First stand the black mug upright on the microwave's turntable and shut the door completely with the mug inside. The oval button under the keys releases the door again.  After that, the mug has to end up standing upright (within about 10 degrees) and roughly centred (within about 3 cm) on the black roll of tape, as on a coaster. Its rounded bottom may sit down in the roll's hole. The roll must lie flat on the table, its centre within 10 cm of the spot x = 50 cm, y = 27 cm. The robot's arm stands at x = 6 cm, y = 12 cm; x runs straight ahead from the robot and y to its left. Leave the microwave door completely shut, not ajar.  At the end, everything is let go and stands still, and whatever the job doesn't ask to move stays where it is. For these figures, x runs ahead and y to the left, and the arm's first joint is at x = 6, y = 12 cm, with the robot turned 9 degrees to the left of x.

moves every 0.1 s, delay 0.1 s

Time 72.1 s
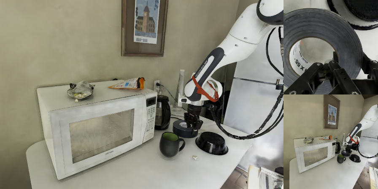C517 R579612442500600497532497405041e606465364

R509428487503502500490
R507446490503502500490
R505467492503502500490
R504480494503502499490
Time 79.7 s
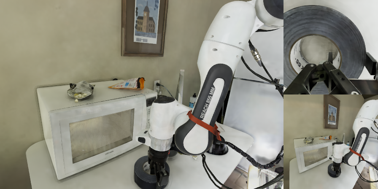C517 R520628368499600500530501405061e582469351

R506500498
R505498498
R504497499
R504497499
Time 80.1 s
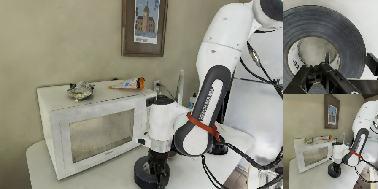C517 R520629368500600500531500405066e582470352

R504497499
R504497499
R503497498
R502481498
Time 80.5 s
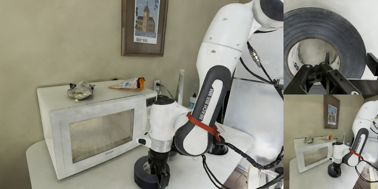C517 R521630368500600500531500405066e582470352

R501465498
R501448499
R503436500
R505427501
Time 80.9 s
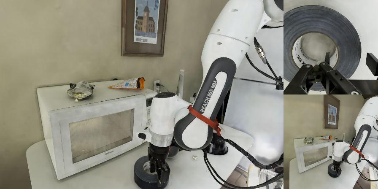C517 R520622367499600499531499405066e588466349

R508423502
R516429514499499498478
R523436527498497497478
R531454543495495497481
